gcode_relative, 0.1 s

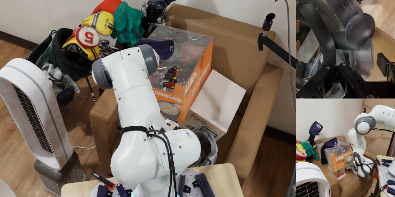R 297 -143 -142, -10 -33 -94, 0 94 -33, 49. Camera -453 88 1306, 61 -9 -79, -14 -99 0

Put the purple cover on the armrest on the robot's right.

G91 G1 X2.2 Y6.6 Z16.4 A0.1 B0.2 C0.1 S49.3
